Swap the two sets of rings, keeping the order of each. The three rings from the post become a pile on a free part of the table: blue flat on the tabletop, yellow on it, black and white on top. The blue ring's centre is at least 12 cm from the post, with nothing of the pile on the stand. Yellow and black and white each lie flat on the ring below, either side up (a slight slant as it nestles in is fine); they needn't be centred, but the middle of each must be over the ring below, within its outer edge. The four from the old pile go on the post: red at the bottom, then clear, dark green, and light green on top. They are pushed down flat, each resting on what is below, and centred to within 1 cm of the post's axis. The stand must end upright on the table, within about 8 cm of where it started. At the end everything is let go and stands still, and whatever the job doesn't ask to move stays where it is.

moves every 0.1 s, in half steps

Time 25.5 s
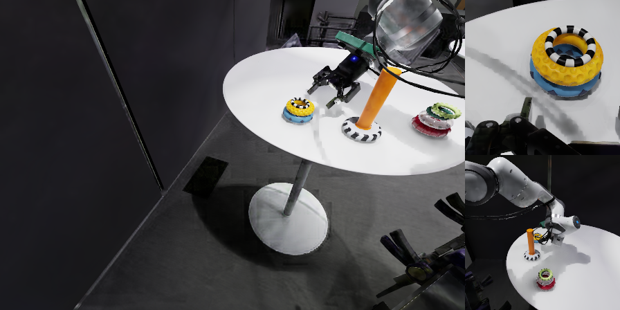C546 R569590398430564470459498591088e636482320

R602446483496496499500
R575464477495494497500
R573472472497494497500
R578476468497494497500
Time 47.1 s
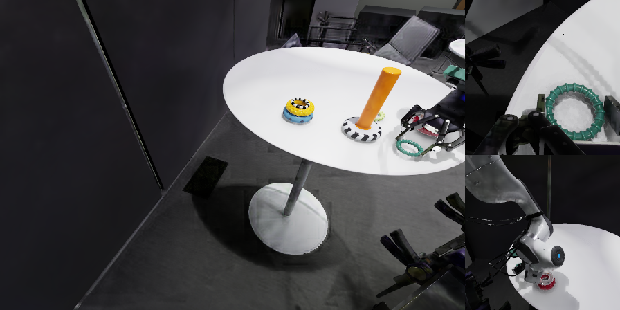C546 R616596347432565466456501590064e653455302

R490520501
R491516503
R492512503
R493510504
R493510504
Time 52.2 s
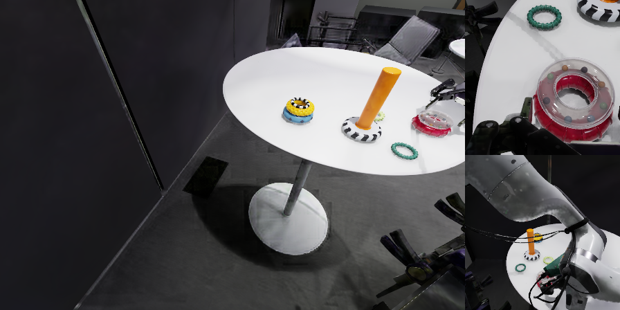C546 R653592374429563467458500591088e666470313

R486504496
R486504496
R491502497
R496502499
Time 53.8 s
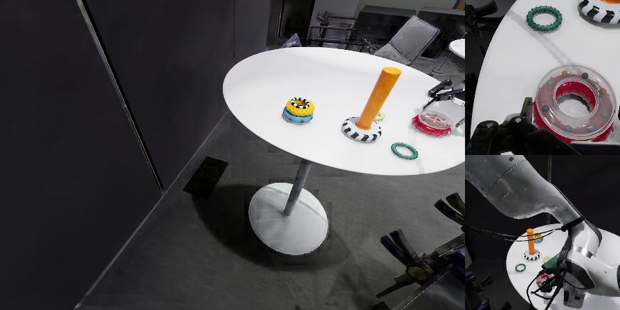C546 R651592374431564467457500590088e665469312

hold
hold
hold
R499502503500500500460
R501502502500500500460
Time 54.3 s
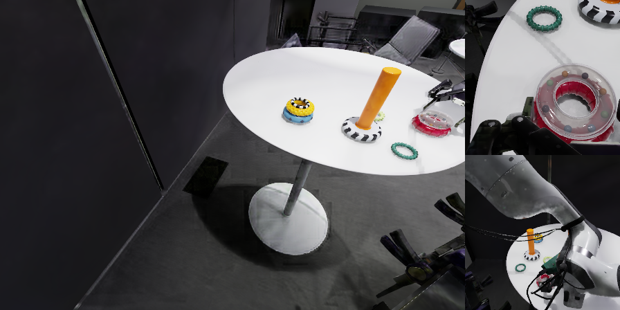C546 R651592374431564467457500590082e666469312

R501502502500500500460
R501502502500500500460
R501502502500500500460
R501502502500500500460
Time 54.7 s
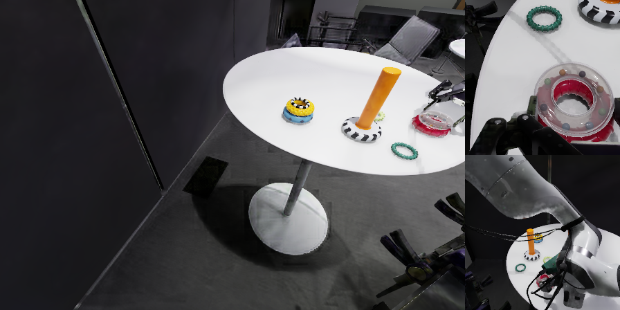C546 R651592374431564467457500590079e666469312

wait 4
R497484511
R494466521
R484460547
R476454567
R470456573
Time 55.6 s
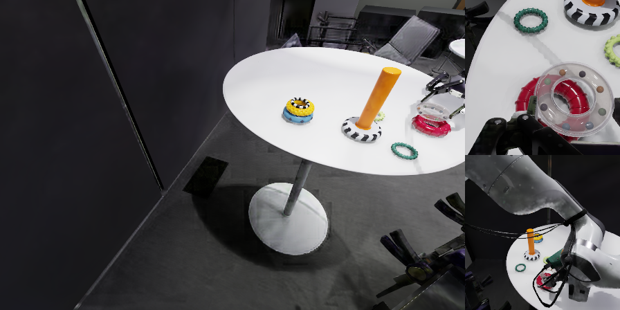C546 R650587381431566469459499591079e665469313

R468474580
R467492585497496503490
R466506589495496504490
R473510566495496504490
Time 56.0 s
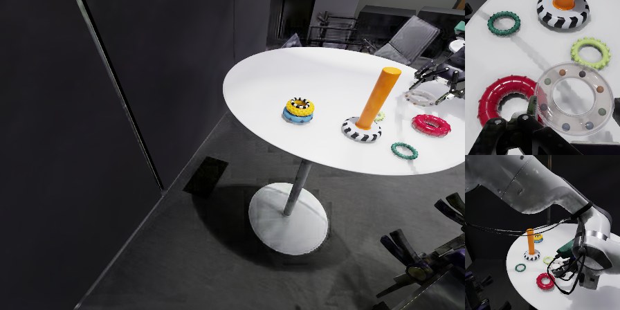C546 R646585393432566470459499591079e665475316

R476528554495496504490
R480538542496496506490
R481540538496496506490
R482538534496498506490
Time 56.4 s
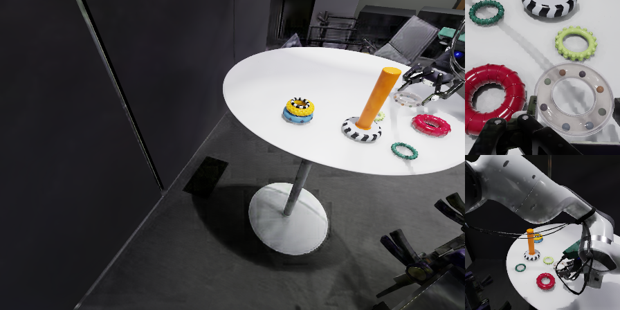C546 R644591399432566469458500591079e665484320

R482528529496498506490
R485522520497498505490
R487516513497498505490
R488512508497498505490
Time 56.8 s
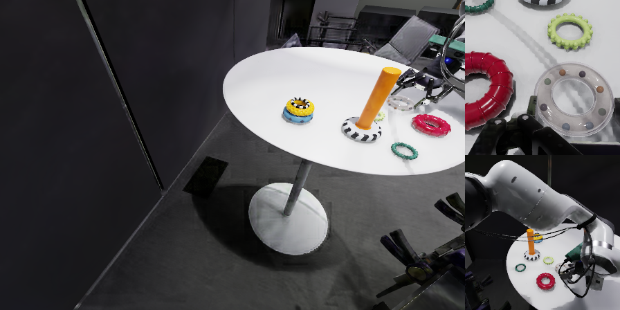C546 R643596402432566469458500591079e665490323

R489510506497498505490
R489510504496498506490
R488512502496498506490
R488510502496498506490
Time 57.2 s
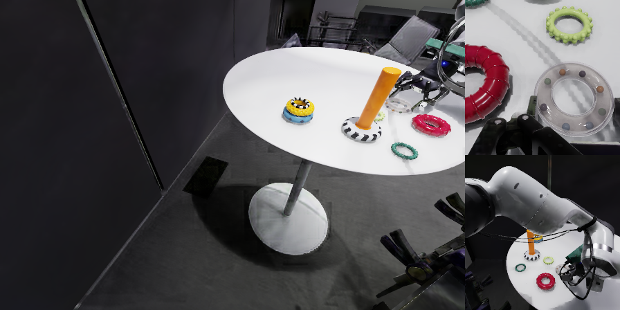C546 R643598403432566468458500591079e666493324

R487504500497498505490
R487502500
R489502499
R489502499
R489502499
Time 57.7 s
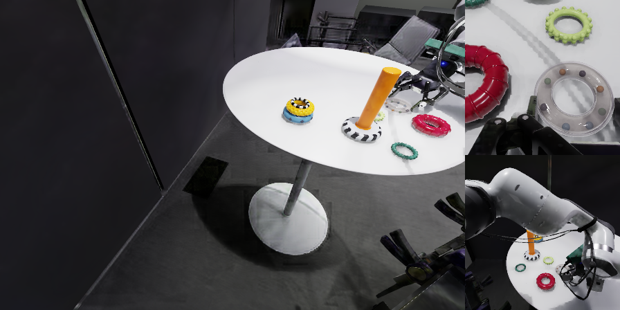C546 R643598403432566468458500591079e666494324

R489502499
R491502499
R493502498
R496502499
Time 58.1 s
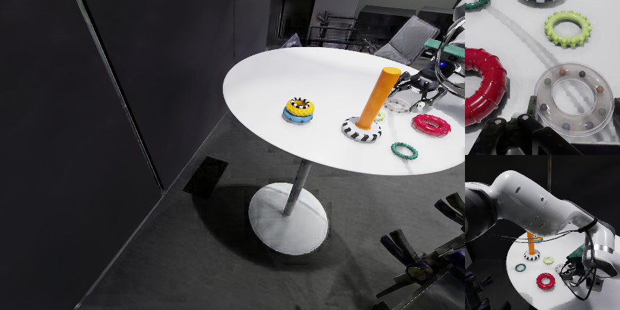C546 R642598403431564467457500590079e666495324

hold
hold
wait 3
R504502499
R504502499500500500514
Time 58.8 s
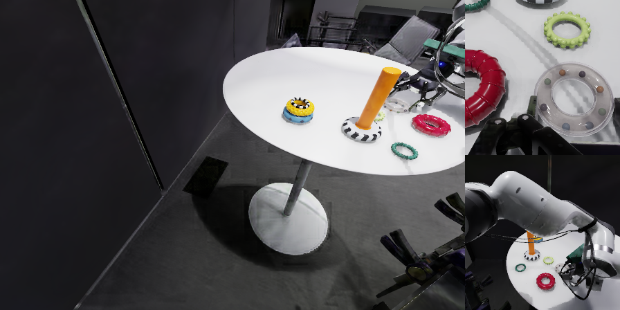C546 R641598403430564467457500590079e666495324

R504502499500500500510
R504502499500500500510
hold
R501496502
